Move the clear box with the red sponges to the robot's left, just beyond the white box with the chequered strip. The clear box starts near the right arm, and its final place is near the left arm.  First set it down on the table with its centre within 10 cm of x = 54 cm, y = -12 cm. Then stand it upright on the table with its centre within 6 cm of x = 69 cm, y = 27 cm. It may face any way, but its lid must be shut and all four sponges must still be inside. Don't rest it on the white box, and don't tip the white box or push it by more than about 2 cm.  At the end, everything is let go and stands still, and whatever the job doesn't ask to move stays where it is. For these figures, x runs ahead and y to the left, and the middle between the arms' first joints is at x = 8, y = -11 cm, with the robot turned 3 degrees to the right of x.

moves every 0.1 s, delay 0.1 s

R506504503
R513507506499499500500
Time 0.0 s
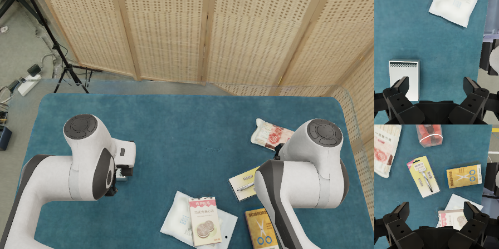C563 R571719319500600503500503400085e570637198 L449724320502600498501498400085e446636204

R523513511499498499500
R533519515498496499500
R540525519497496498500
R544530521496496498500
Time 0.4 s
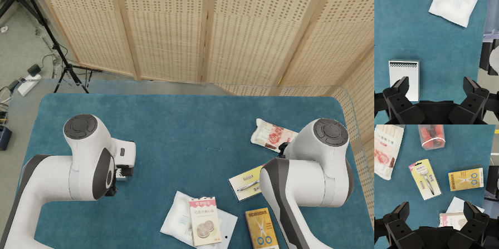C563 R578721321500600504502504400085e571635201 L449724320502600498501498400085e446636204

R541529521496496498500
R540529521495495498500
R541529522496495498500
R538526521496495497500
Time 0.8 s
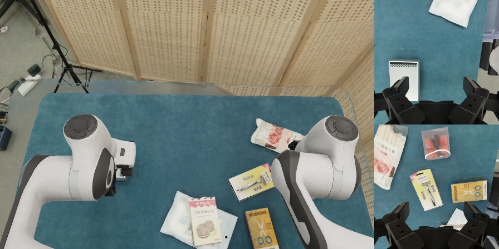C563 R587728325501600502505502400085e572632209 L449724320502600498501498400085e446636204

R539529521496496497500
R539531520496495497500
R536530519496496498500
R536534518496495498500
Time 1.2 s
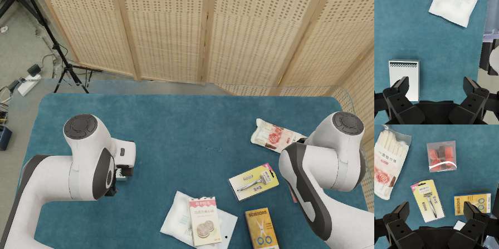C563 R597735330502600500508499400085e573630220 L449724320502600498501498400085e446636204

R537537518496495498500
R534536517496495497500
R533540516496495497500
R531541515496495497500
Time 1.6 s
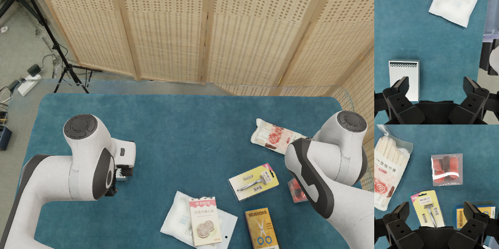C563 R605744334503600498512497401085e575628232 L449724320502600498501498400085e446636204

R528540514496495498500
R522530510497496498500
R519527509497497498500
R515523507498498498500
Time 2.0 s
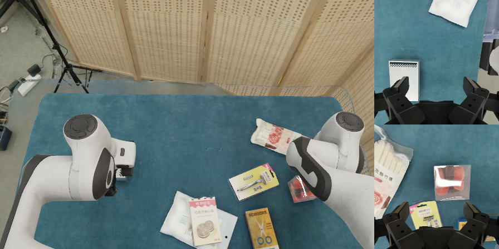C563 R611754337504600495515495401085e577629243 L449724320502600498501498400085e446636204

R514522506
R513521505
R513518504
R512516504
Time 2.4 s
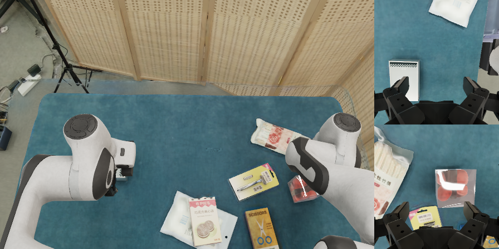C563 R613759338505600495515494401085e578630249 L449724320502600498501498400085e446636204

R511515504
R510515503
R510515503
R509515503
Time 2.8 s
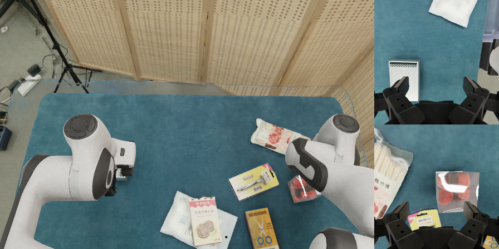C563 R614762339505600494515494401085e578630252 L449724320502600498501498400085e446636204

R508512503
R507510503
R507508503
R507506502
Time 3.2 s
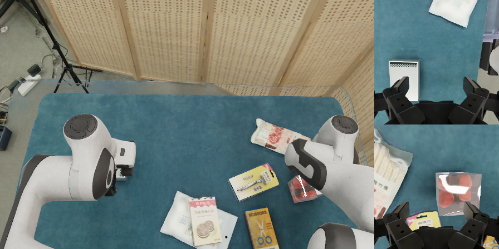C563 R615763339506600494515493401085e579631253 L449724320502600498501498400085e446636204

R507506502
R506506502
R506506502
R504505502
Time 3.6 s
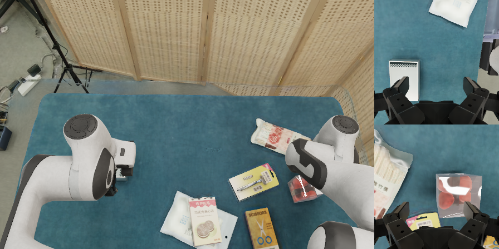C563 R616764339506600494516493402085e579631254 L449724320502600498501498400085e446636204

R502503501
hold
R498499500
R498498500
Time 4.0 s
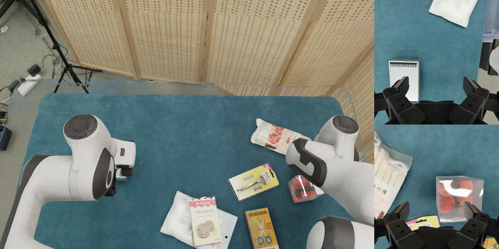C563 R617765339506600493516492402085e579631256 L449724320502600498501498400085e446636204

R498498500
R498498499
R498498499
R498498499
R498498499
R498498499
R498498499
R498498499
R498498499
R498498499
R498498499
R499499498
R499500498
R499500498
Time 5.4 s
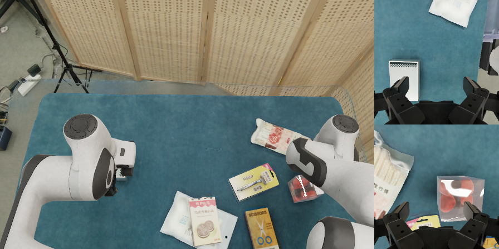C563 R617765340506600494517493402085e579631256 L449724320502600498501498400085e446636204

R499501497
R499501497
R500505491499500501500
R501508485498500501500
R503512481
R505514479
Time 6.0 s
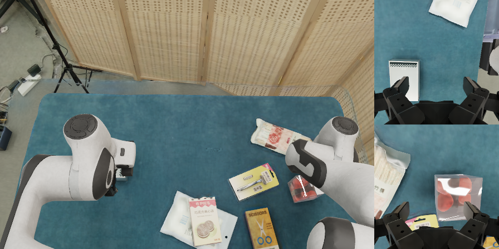C563 R616767337505600492516491402085e579631255 L449724320502600498501498400085e446636204

R507514479499499500500
R508514479
R508510481498499501500
R508507483498499501500
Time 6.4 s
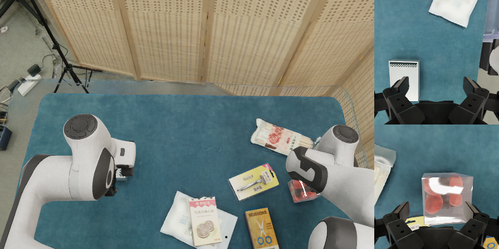C563 R616771331504599490516490402085e580631255 L449724320502600498501498400085e446636204

R508503486497499501500
R507502487497499501500
R506503489
R505504489
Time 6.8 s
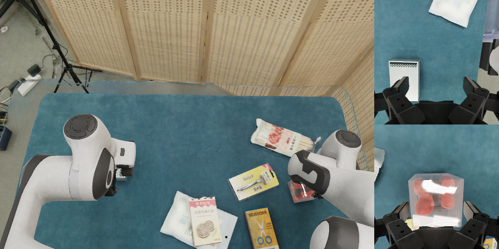C563 R618772327502599488516487402085e580631255 L449724320502600498501498400085e446636204

R505507490500499500500
R505509489502499500500
R505509492504499500500
R505508495504499500500
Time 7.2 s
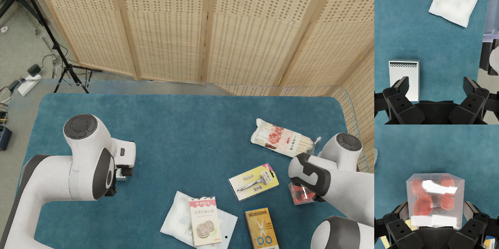C563 R618775324502599488516488402085e581631255 L449724320502600498501498400085e446636204

R504507498505499500500
R504507500506500501500
R504508501507500501500
R505509500507499501500
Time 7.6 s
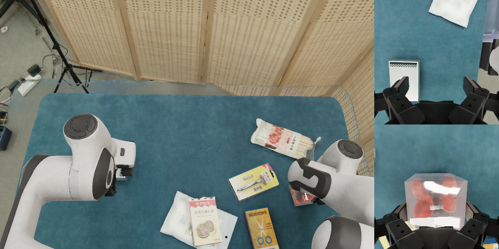C563 R618776323501600492516492402085e581631255 L449724320502600498501498400085e446636204

R505510500506499500500
R505510500506499500500
R505508500504499500500
R505506501
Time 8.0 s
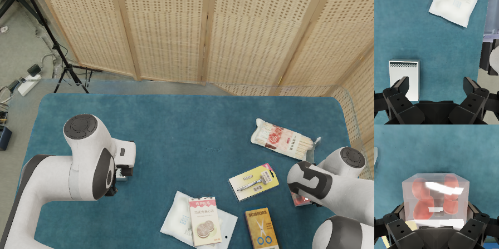C563 R617778323499600499516499401085e581631254 L449724320502600498501498400085e446636204

R506505501
R506504502
R506504502
R505505501
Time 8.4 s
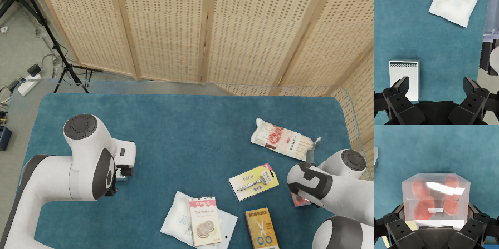C563 R618778323499600500517500401085e581631255 L449724320502600498501498400085e446636204

R504505501
R503505501
R502504501
R501502501
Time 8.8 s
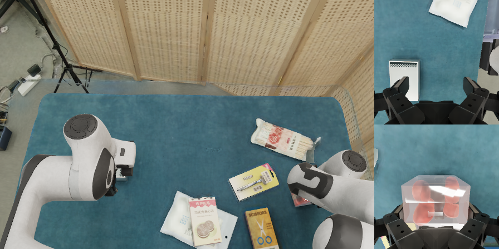C563 R619779323500600500517500401085e581631255 L449724320502600498501498400085e446636204

R501501502
R501499502
R501499503
R501499503
R500499502
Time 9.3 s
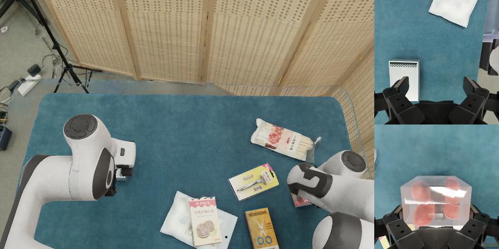C563 R619780323500600500517500401085e582632256 L449724320502600498501498400085e446636204

hold
hold
hold
R499500500500500500460
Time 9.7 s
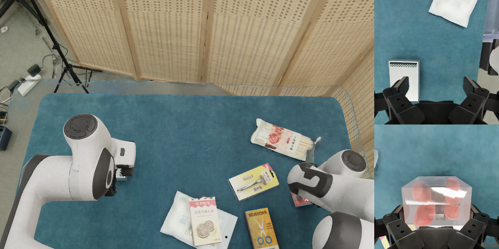C563 R619780324500600500517500401085e582632256 L449724320502600498501498400085e446636204

R499500500500500500460
R499500500500500500460
R499500499499500500460
R499500499499500500460
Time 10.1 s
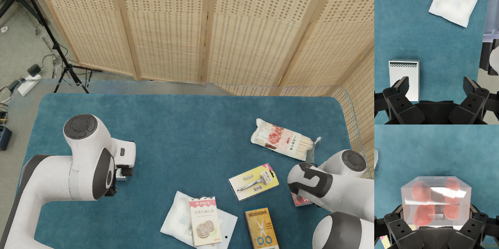C563 R619779324500600500517500401082e582632256 L449724320502600498501498400085e446636204

R499500499499500500460
hold
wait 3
R499492500
R499483500
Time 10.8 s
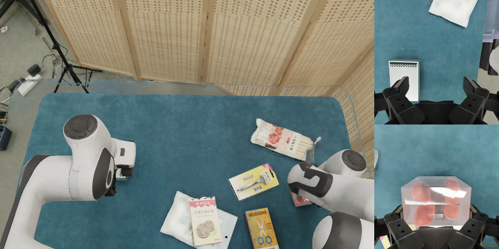C563 R619779324500600500517500401082e582632256 L449724320502600498501498400085e446636204

R494471501
R489460504
R476456507503499499490
R465457510503496499490
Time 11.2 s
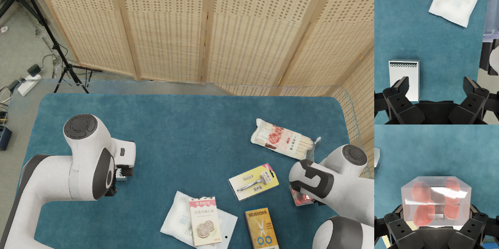C563 R617774325500600497518497402082e580631252 L449724320502600498501498400085e446636204

R460463509503494499490
R455473509503491500490
R454482508503490499490
R456488506502490499490
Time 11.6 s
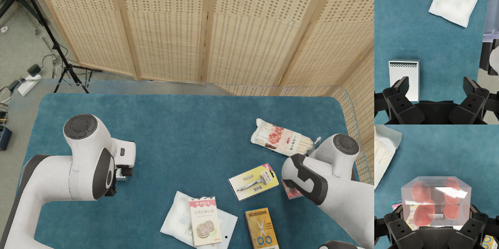C563 R606766330500600498528498404082e577629246 L449724320502600498501498400085e446636204

R454492506502490499490
R453492506502489500490
R456492506502490500490
R455493507502490500490
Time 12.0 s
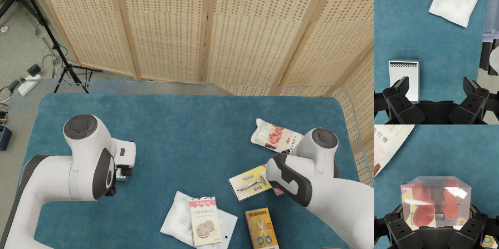C563 R594766333500600498538498408082e575629246 L449724320502600498501498400085e446636204

R454493509502490501490
R456493510502491501490
R455493512502491501490
R455494514502490501490
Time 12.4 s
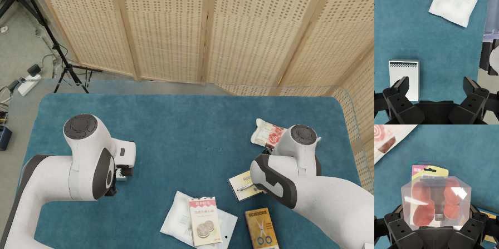C563 R579765336501600499551498414082e573629246 L449724320502600498501498400085e446636204

R457495515501490501490
R456497516501490501490
R455498517500490501490
R457499517500490501490
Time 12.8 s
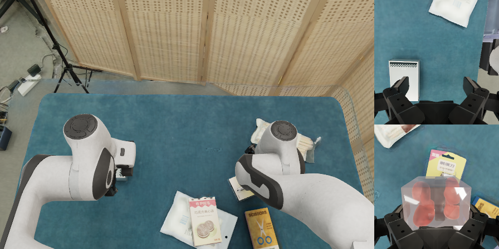C563 R567764339501600500560499420082e571629248 L449724320502600498501498400085e446636204

R455500517500490501490
R454500518500489502490
R456499517500490502490
R456499517500489502490
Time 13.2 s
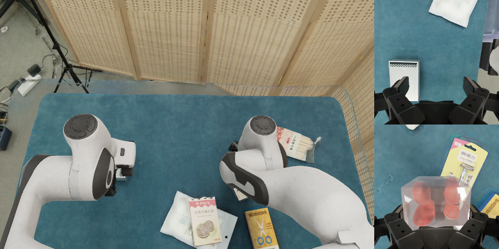C563 R554765344502600500569499428082e568630252 L449724320502600498501498400085e446636204

R456498518500488502490
R458498517500488501490
R456498518500488501490
R455498518500487501490
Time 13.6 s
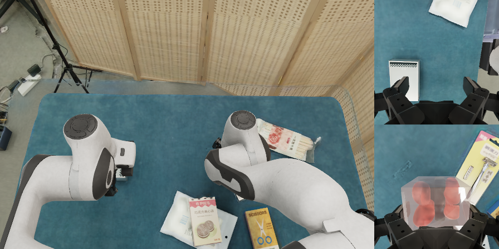C563 R541765348501600500577499436082e565632257 L449724320502600498501498400085e446636204

R458498518500487501490
R458499519500487501490
R458499520500487501490
R460499520501487500490
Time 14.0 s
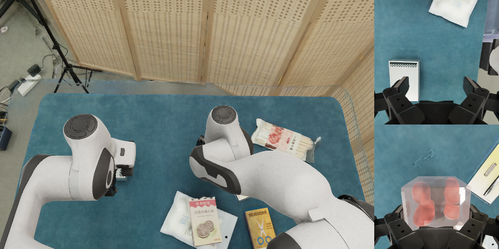C563 R527765351500600499584499446082e562634263 L449724320502600498501498400085e446636204

R459504520501489500490
R459508520501492500490
R462511519501494499490
R470516517501496499490
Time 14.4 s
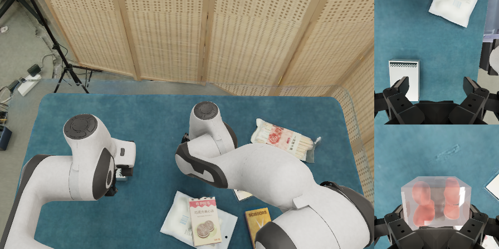C563 R514767355499600499589500455082e558637269 L449724320502600498501498400085e446636204

R477518515
R484518514
R490512512
R493510512503502500490
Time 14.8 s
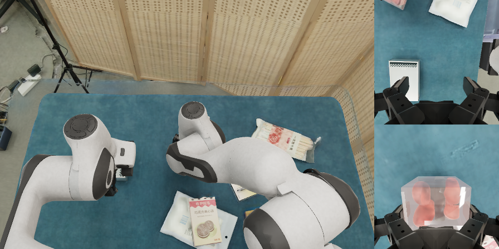C563 R507773357500600497591498458082e555641276 L449724320502600498501498400085e446636204

R495507511504502500490
R496506510504501500490
R497505509504501500490
R497503509504501501490
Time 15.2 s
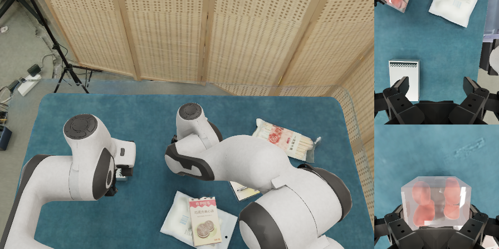C563 R506777358501600496591498458082e553644279 L449724320502600498501498400085e446636204

R498503509504501501490
R498504509504501501490
R499505509504501501490
R499505509504501500490
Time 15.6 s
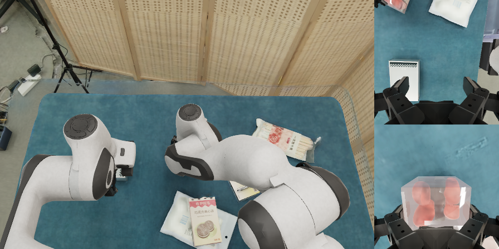C563 R506779358501600497591498458082e553644280 L449724320502600498501498400085e446636204

R499505508504501500490
R499505508503501500490
R499505508503502500490
R499505508503502500490
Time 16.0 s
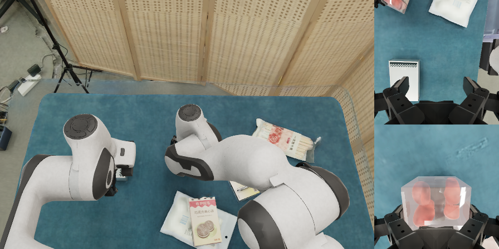C563 R505779358501600497591498458082e553644280 L449724320502600498501498400085e446636204

R500505508503502500490
R500505508503501500490
R500505508503501500490
R500505508503501500514
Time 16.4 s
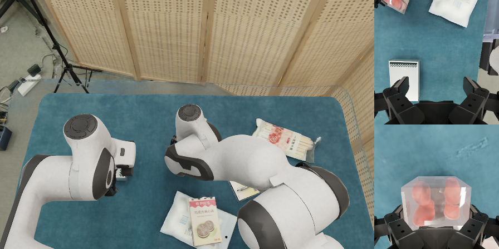C563 R505779358501600497590498457082e553644280 L449724320502600498501498400085e446636204

R500505506503501501500
R500505506
R500504505
R501502504
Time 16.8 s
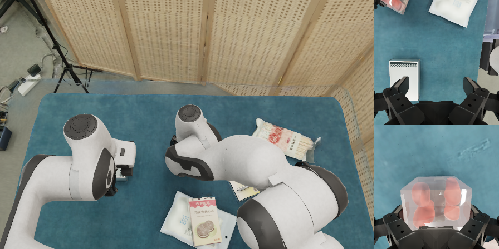C563 R505780359500600498590499457085e553645281 L449724320502600498501498400085e446636204

R501496503
R500493502
R500492501
R501493500
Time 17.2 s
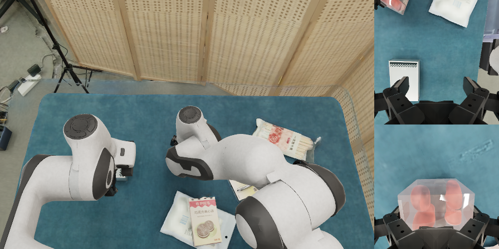C563 R505781361500600500590500457085e552646282 L449724320502600498501498400085e446636204

R502494498
R502495497
R503487496
R503480494
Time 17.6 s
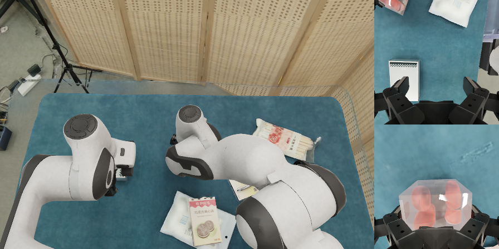C563 R505780361500600501590501457085e553645281 L449724320502600498501498400085e446636204

R504469492 L505502504500497500500
R506460489 L510505509499494500500
R509454486 L515507514499490500500
R512451483 L520510519498487500500
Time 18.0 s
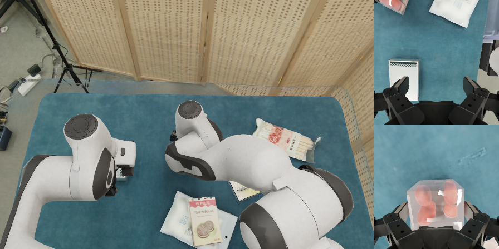C563 R505770362501600502590500457085e554641276 L449724321502600498504498400085e446635205

R514455482 L522511522497487500500
R524464480497500501500 L526514527496485500500
R533473479496499502500 L529516532496483500500
R537481479496498502500 L529516533496482500500
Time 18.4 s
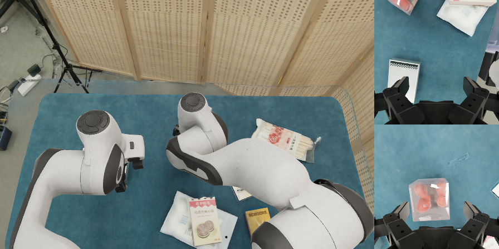C563 R511757360502600503589500455085e558636267 L455726325501600497518497402085e448633211

R543488480496498502500 L530517534496481500500
R545492480496498502500 L531518534496480499500
R544494480497498502500 L529517533496481499500
R545495480497498503500 L529518533496481499500
